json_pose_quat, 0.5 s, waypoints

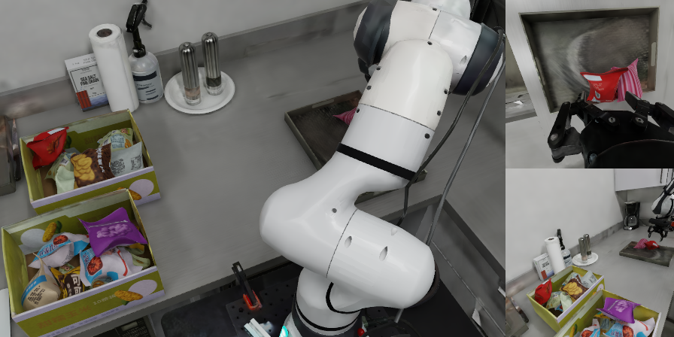R 478 -467 103, 19 11 -98, 97 -17 17, 88. Camera -301 267 1103, 59 -25 -76, -40 -92 -1
{"arm": {"position": [0.478, -0.467, 0.103], "rotation": [0.022, 0.759, 0.642, 0.109], "gripper": 0.088}}

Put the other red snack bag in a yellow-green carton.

{"arm": {"position": [0.492, -0.466, 0.044], "rotation": [0.037, 0.756, 0.645, 0.106]}}
